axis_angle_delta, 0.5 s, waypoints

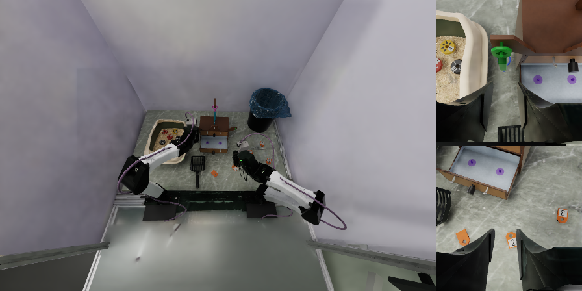R 219 -149 170, 82 27 -51, 31 -95 0, 35. L 378 125 162, 87 -4 -50, -4 -100 2, 36. Camera -164 2 957, 50 -5 -86, -2 -100 4

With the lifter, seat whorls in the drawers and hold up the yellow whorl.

right position: 0.0 0.0 0.0; rotation: -0.76 0.64 0.06 0.1; gripper: 3.5
left position: 4.3 0.1 -2.6; rotation: 0.18 0.38 0.91 0.4
